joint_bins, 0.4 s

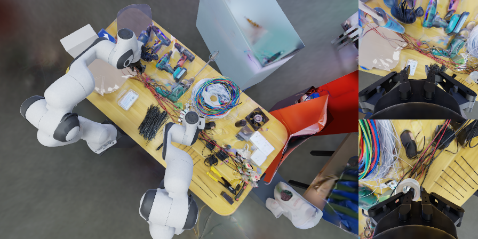R joints 21 9 9 -134 -2 142 38, 446 -56 132, -1 0 -100, -78 -62 1, 17. L joints 24 -12 -12 -132 -4 113 -55, 438 397 279, -12 -5 -99, 42 -91 -1, 44. Camera 294 -117 1406, 11 10 -99, 72 -69 1

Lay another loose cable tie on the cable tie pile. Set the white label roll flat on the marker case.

137 132 135 133 125 126 136 1 135 143 136 163 132 104 134 132
